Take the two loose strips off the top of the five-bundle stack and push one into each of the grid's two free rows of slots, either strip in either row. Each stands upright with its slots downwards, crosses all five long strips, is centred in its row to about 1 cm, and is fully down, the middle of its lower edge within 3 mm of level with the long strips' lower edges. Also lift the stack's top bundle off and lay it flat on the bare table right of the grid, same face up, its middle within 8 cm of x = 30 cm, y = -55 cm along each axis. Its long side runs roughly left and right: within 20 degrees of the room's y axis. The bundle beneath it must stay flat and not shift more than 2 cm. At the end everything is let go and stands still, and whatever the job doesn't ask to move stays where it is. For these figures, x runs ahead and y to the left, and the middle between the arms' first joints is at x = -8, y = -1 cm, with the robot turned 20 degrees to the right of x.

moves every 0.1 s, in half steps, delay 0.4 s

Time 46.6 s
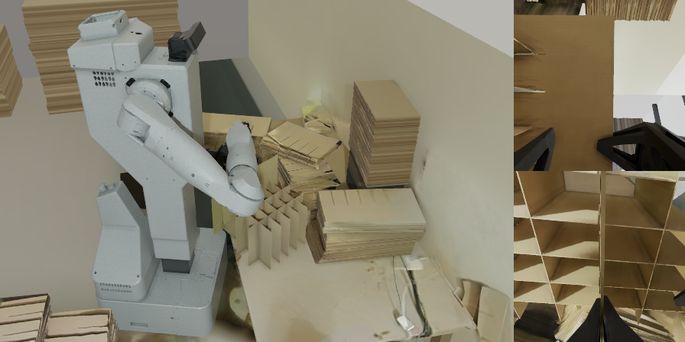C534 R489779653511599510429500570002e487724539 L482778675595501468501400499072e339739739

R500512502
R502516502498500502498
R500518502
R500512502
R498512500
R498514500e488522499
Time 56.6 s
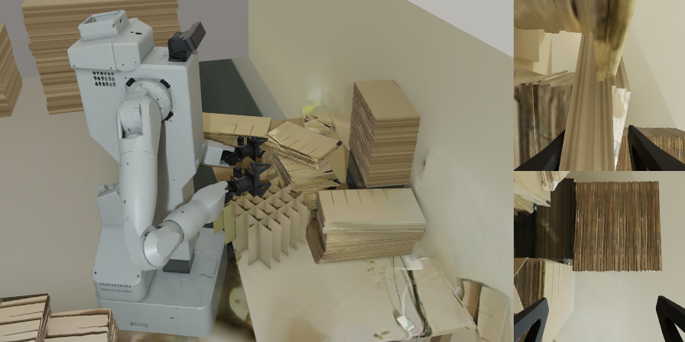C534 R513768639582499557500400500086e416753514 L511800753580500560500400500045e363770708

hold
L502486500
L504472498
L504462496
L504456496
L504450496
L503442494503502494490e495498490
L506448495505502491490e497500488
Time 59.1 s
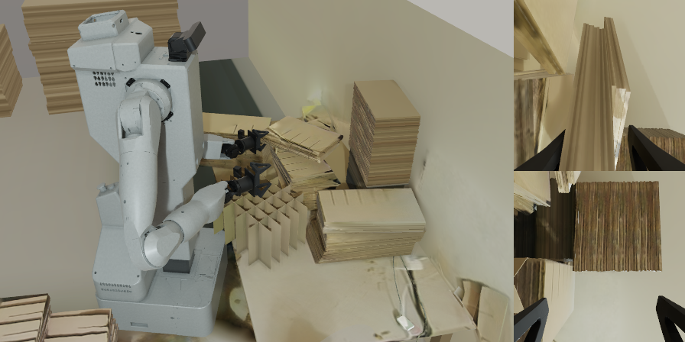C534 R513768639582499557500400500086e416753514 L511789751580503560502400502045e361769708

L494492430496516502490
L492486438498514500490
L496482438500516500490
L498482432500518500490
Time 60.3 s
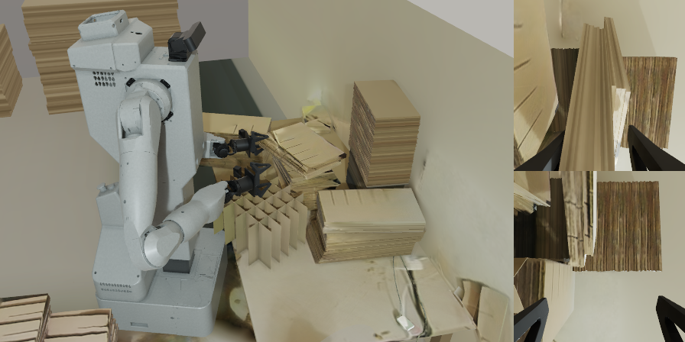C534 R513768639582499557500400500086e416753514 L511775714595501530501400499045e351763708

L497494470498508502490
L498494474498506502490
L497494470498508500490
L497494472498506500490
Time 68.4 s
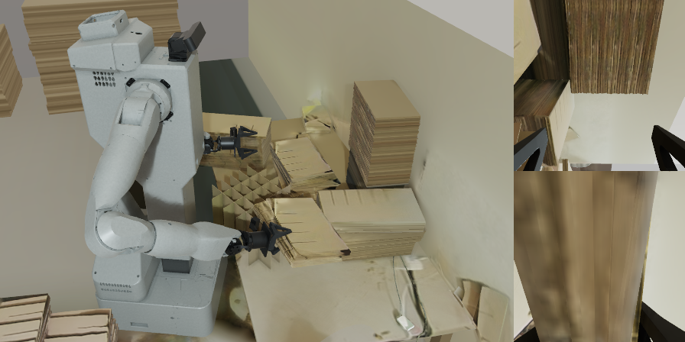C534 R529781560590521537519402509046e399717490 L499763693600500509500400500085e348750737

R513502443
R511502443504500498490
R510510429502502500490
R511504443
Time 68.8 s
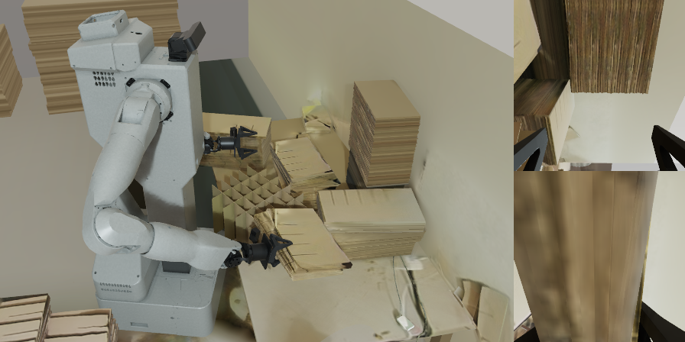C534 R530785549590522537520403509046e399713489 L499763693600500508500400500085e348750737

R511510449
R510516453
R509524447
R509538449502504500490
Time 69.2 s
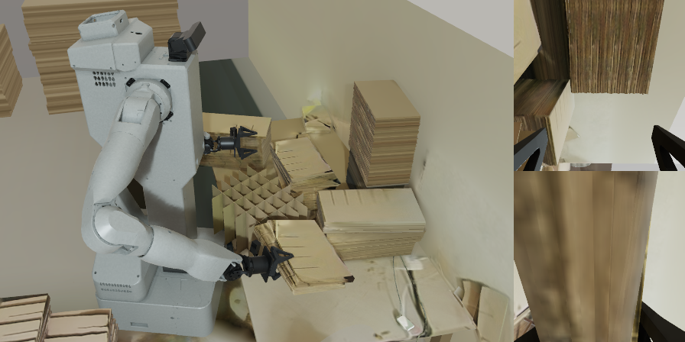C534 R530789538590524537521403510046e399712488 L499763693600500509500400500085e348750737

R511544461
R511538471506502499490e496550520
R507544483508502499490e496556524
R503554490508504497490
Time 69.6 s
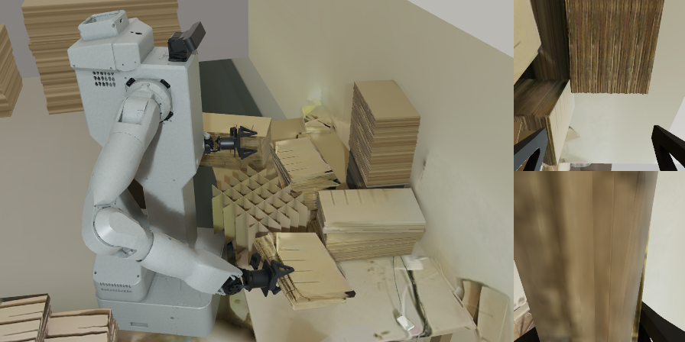C534 R530795528590524537522403511046e398714489 L499763693600500509500400500085e348750737

R501566490506504499490
R504566496506502499490
R510556499506502495490
R516544495505504493490
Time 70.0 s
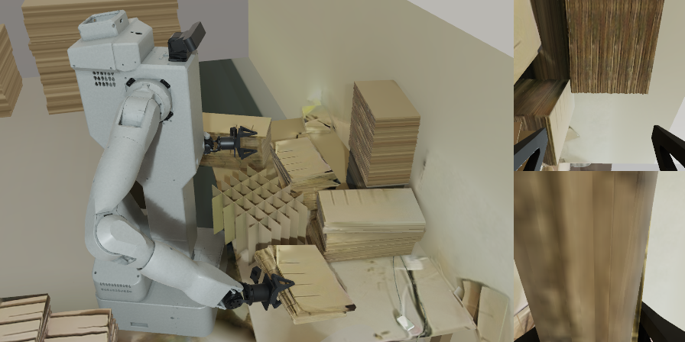C534 R530806523590525537522403512046e398723493 L499763693600500509500400500085e348750737

R516528495508504495490
R514520497508502497490
R514516495506502495490
R515512493506504495490
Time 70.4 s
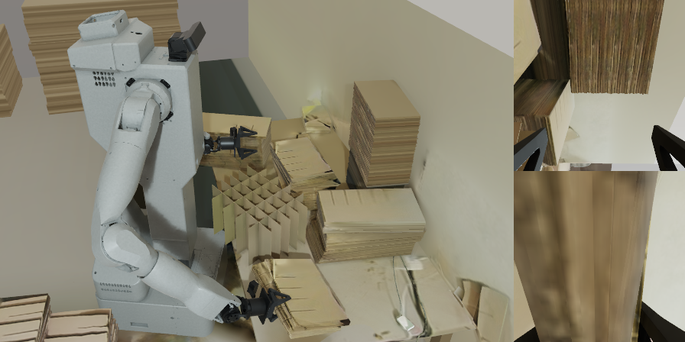C534 R528822523589526537523404512046e399735499 L499763693600500509500400500085e348750737

R514508495506504495490
R512502497506502495490
R512500497506504495490
R514498495506504497490
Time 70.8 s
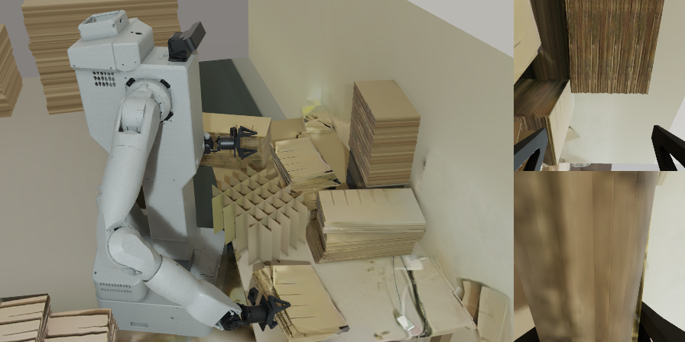C534 R528830523589526537523403512046e400741503 L499763693600500509500400500085e348750737

R514498495506504497490
R514498495506502495490
R512498495506502495490
R509498493
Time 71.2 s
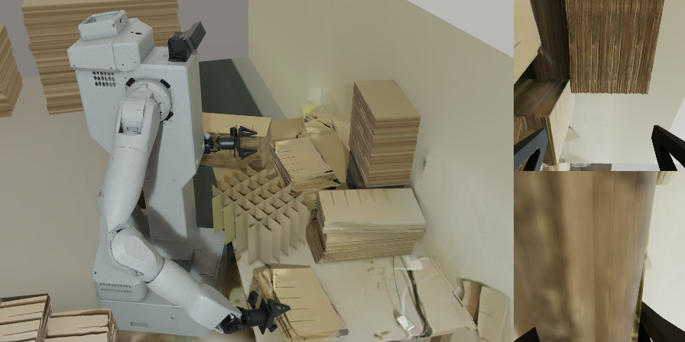C534 R528834523589526537523403512046e401744505 L499763693600500509500400500085e348750737

R508494495
R507492493
R507492493
R508492495
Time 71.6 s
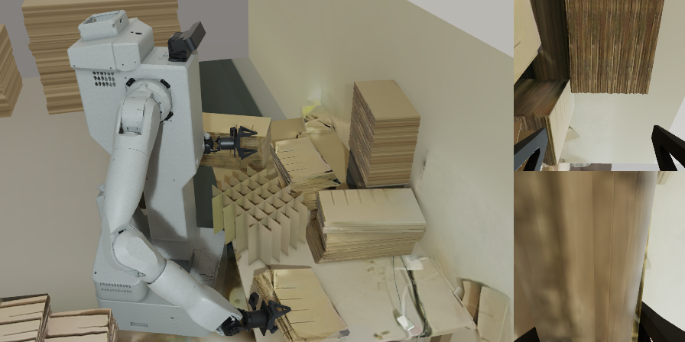C534 R529835523590524537522403510046e402746507 L499763693600500509500400500085e348750737

R507492493
R507492493
R506492495
R504492498
R502494500
R502494500
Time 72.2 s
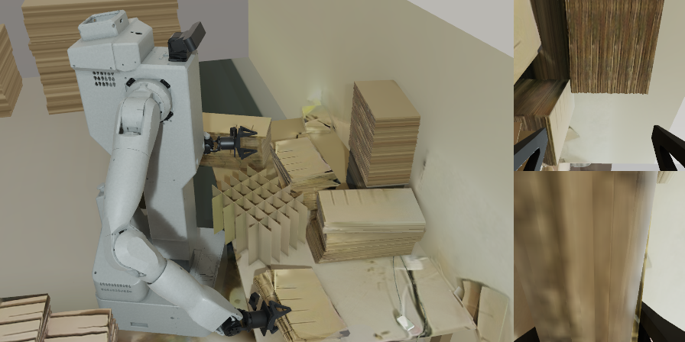C534 R529836523590524537522403510046e403746507 L499763693600500509500400500085e348750737

R502496502
hold
hold
hold
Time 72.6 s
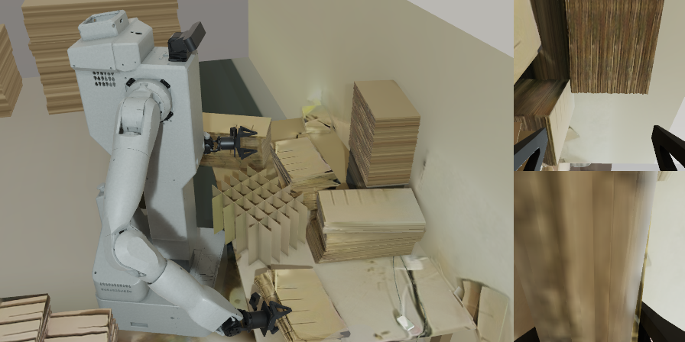C534 R530835522590523537522403509046e403746507 L499763693600500509500400500085e348750737

R502498500500500500537
R502498500500500500537
R500502500498500502532
R494514499496500504512
R490514499
R490512501
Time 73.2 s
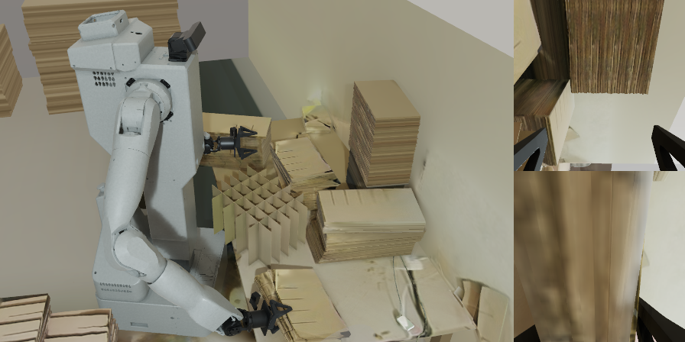C534 R530834523591521537520402508060e403746507 L499763693600500509500400500085e348750737

R492512501
R494508501
R500520500493500517500
R502534502487500531500
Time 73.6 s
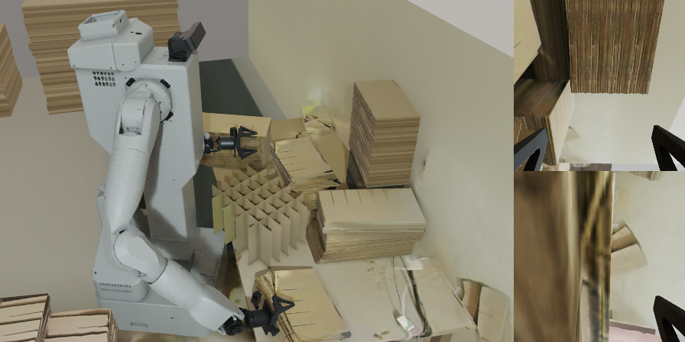C534 R531833523590522537520402508082e403746507 L499763693600500509500400500085e348750737

R491520495490500525500
R485502487493500513500
R464504479497500506500
R448506475
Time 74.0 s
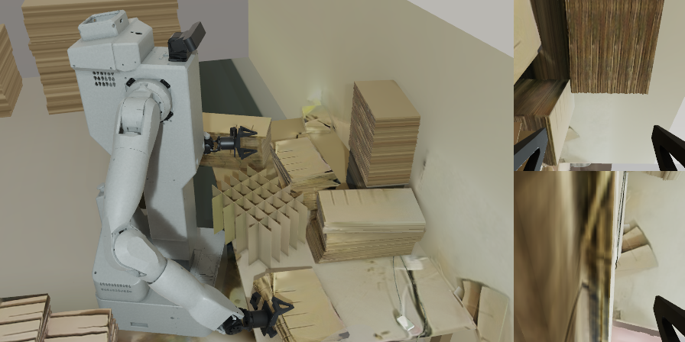C534 R530838523588532536529405511082e403745506 L499763693600500509500400500085e348750737

R439508473
R439504473
R442476475
R442450475
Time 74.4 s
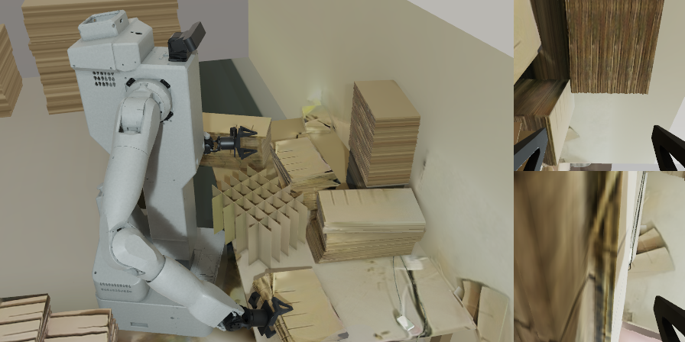C534 R527838521585539535536408514082e402741503 L499763693600500509500400500085e348750737

R437436472
R431440470497498506500
R448468479497498506500
R471494491497498506500
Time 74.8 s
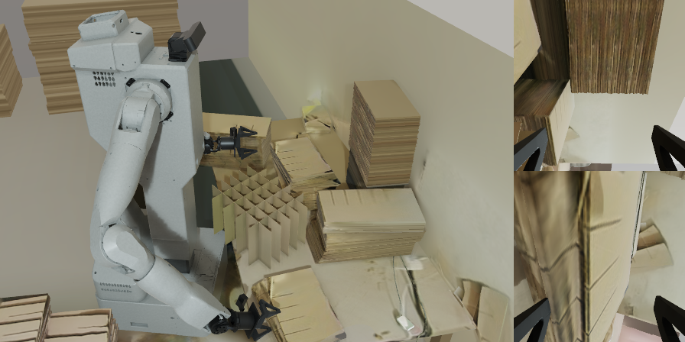C534 R516834517586538534536408513082e396733498 L499763693600500509500400500085e348750737

R488510501
R492512505
R492512501
R492512499
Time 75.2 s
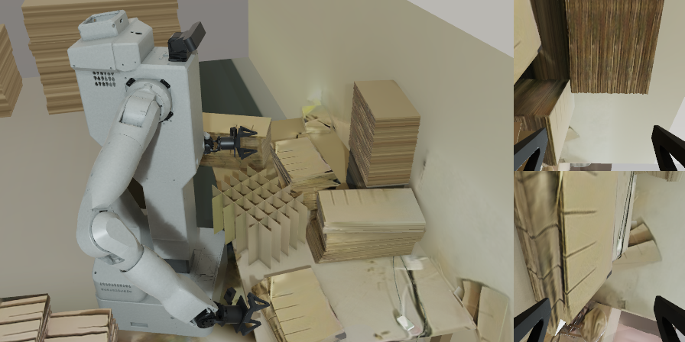C534 R508823513585539535536408515082e393717490 L499763693600500509500400500085e348750737

R494508501
R496504502
hold
hold
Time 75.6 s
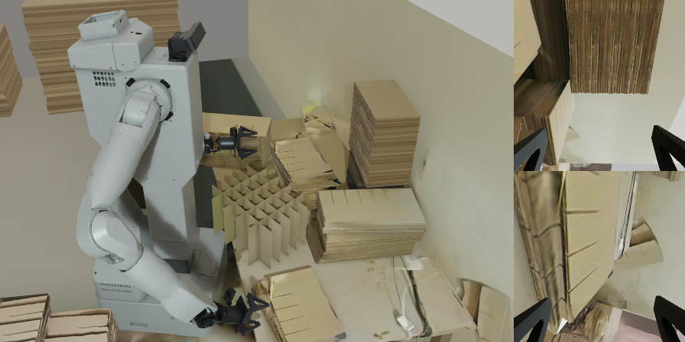C534 R507823513585540534537408515082e393717490 L499763693600500509500400500085e348750737

hold
hold
hold
hold
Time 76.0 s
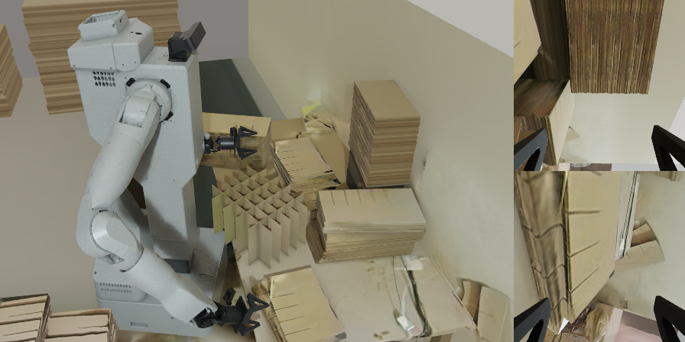C534 R507824513585540534537408515082e393717490 L499763693600500509500400500085e348750737

hold
hold
hold
hold
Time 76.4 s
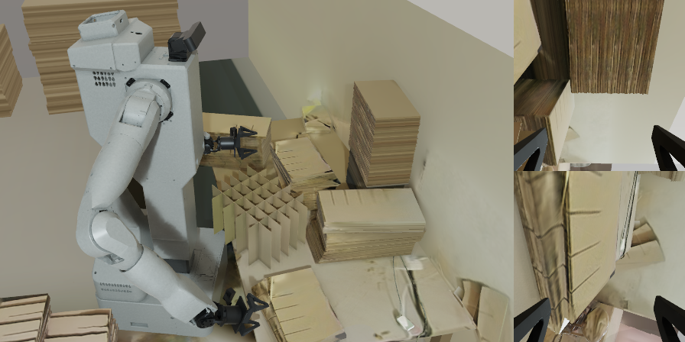C534 R507824513585540534537408515082e393717490 L499763693600500509500400500085e348750737

hold
hold
hold
hold
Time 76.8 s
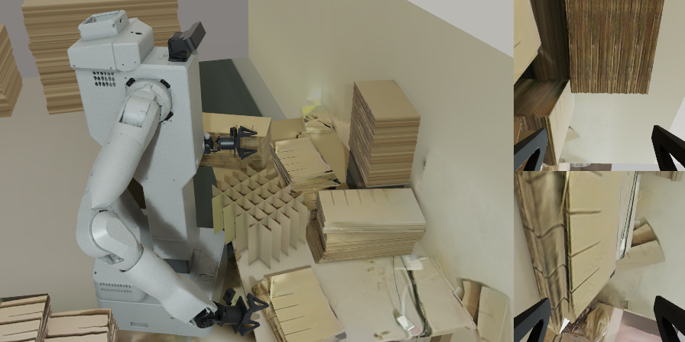C534 R507824513585540534537408515082e393717490 L499763693600500509500400500085e348750737

done
